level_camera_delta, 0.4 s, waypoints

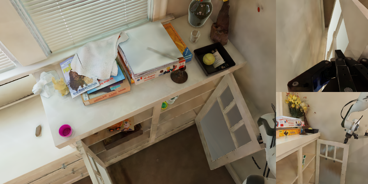R 657 1106 295, 2 94 33, -92 15 -37, 0. Camera 979, 0 89 45, 100 1 0

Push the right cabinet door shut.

R440500500501503500500
